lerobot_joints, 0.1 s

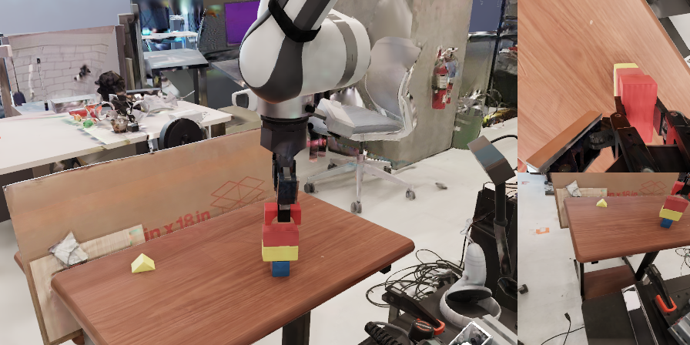R joints 10 9 -9 -137 1 146 -55, 507 0 122, 0 -1 -100, -82 58 -1, 30. Camera -55 485 484, 74 -57 -37, -61 -79 0
{"j1.pos": 9.8, "j2.pos": 8.8, "j3.pos": -9.4, "j4.pos": -136.6, "j5.pos": 1.4, "j6.pos": 145.9, "j7.pos": -54.7, "grip.pos": 34}

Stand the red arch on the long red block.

{"j1.pos": 9.5, "j2.pos": 10.4, "j3.pos": -9.0, "j4.pos": -136.2, "j5.pos": 2.4, "j6.pos": 147.2, "j7.pos": -56.1, "grip.pos": 0}
